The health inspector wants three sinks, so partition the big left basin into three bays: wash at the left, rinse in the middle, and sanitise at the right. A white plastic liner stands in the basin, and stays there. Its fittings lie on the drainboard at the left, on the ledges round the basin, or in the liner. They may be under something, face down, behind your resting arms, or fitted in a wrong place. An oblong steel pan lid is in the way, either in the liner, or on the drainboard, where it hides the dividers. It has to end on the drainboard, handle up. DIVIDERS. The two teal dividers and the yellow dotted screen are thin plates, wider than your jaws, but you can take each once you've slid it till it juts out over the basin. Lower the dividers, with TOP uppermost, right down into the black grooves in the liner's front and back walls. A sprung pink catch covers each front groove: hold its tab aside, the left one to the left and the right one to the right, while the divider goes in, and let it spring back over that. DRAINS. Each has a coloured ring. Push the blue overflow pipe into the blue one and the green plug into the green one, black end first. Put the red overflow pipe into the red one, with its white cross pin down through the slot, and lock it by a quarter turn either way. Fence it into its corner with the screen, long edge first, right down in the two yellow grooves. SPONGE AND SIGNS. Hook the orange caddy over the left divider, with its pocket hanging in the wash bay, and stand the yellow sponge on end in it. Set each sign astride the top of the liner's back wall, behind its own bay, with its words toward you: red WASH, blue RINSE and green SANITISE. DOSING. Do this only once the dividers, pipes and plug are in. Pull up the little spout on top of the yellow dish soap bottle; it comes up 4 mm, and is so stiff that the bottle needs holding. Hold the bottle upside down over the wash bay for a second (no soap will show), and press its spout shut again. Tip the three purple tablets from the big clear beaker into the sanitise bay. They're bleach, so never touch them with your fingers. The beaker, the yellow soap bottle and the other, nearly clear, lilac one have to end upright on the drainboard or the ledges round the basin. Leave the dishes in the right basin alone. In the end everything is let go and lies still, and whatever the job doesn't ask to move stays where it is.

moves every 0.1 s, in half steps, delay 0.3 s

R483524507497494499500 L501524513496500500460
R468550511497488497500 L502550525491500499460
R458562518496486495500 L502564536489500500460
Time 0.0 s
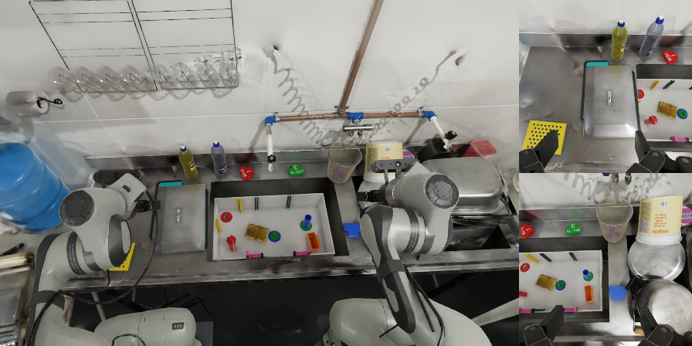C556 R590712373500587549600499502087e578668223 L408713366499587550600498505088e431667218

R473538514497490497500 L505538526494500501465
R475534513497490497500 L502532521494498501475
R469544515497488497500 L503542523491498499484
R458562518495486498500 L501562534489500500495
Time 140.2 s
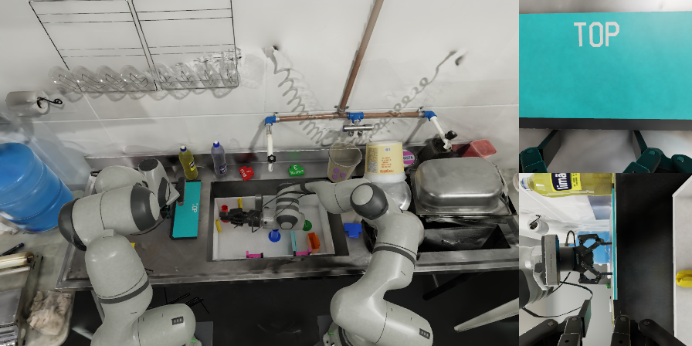C556 R457805403400500509500600500029e593719364 L400814416500600500504500400084e412665334

L539500499
L539498501
L537500500
L537500500
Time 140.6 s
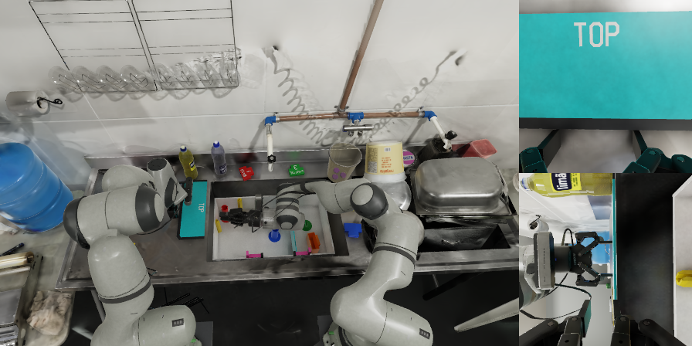C556 R457805403400500509500600500029e593719364 L408814416500600500504500400084e415664334

L537500500
L535498500
L530498500
L515500500
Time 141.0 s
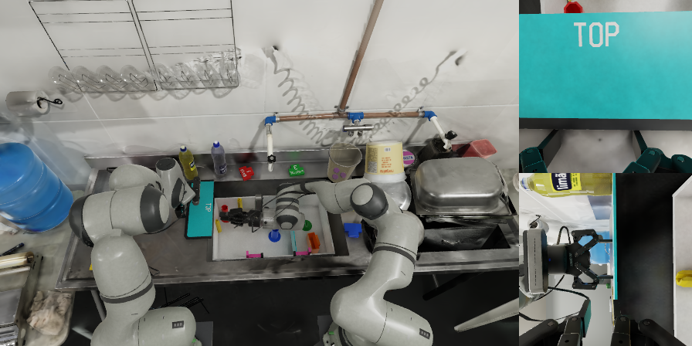C556 R457805403400500509500600500029e593719364 L416814416500600500504500400084e418664335

hold
L493476499
L491450499
L494456496
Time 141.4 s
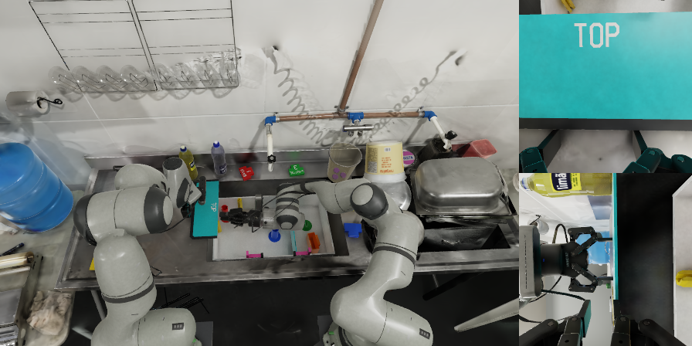C556 R457805403400500509500600500029e593719364 L421814416500600500504500400084e420663334

L500486496
L503512497
L501506502
L501496502
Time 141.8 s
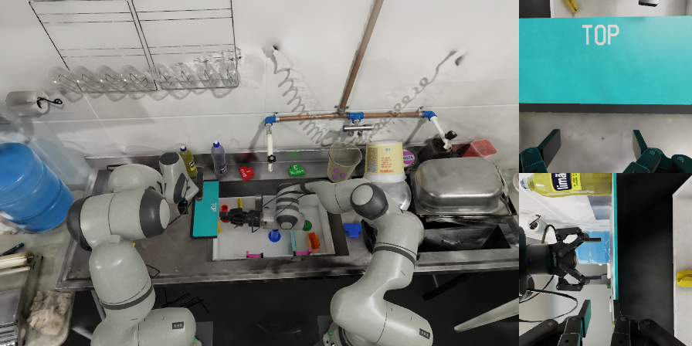C556 R457805403400500509500600500029e593719364 L419807416499600500504500400084e420660330

hold
hold
hold
hold
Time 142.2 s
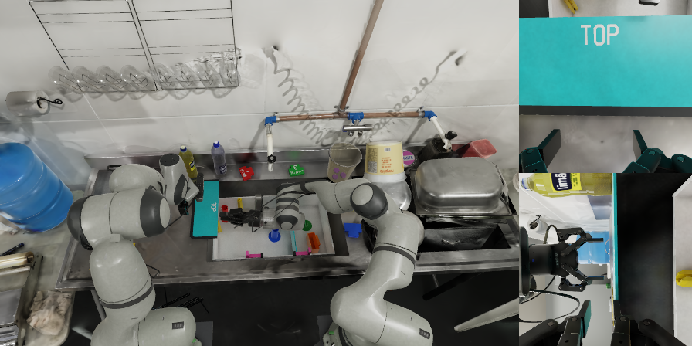C556 R457805403400500509500600500029e593719364 L420808416500600500504500400084e420660331

R489510500
R479520502
R477522503
R480516504
R484506504
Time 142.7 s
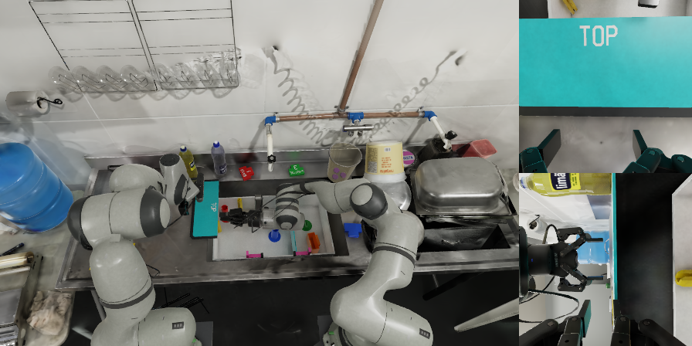C556 R456806403400500509500600500029e593719364 L420808416500600500504500400084e420660331

R484502504
R488504503e484500503
R491504504e482498503
R489504505
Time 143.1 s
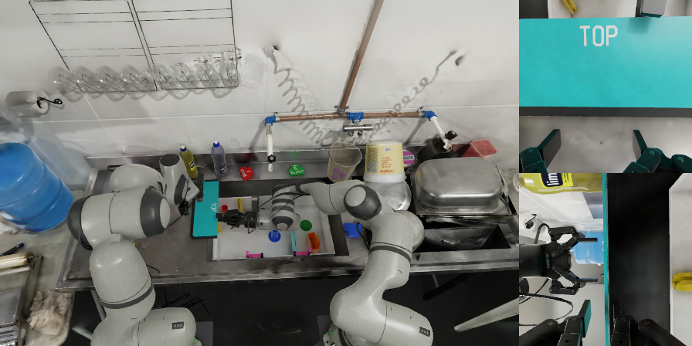C556 R452809403400500508500600500029e589722365 L420808416500600500504500400084e420660331

R486504502
R486506502
R494506502
R499504503
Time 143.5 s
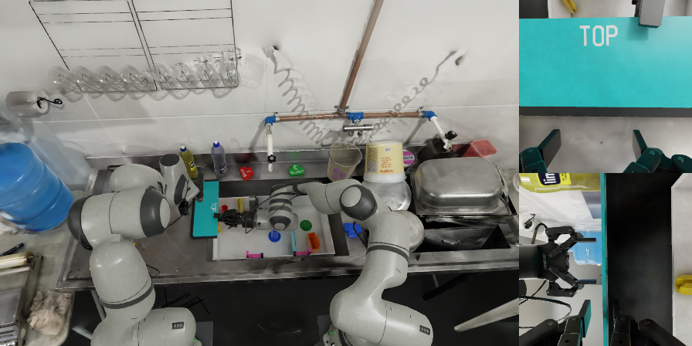C556 R449809404400500508500600500029e586722365 L420808416500600500504500400084e420660331

hold
hold
hold
R501500502500500500470
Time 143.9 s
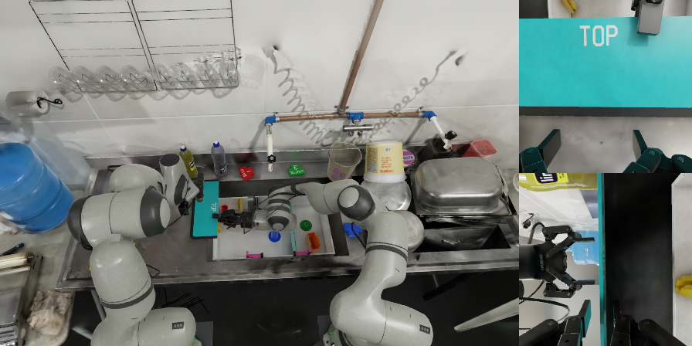C556 R448810404400500508500600500029e585722365 L420808416500600500504500400084e420660331

R501500502500498500470
R500500500500498500474
R500500500500500500483
R499500498500500500492
R499500498500500500494
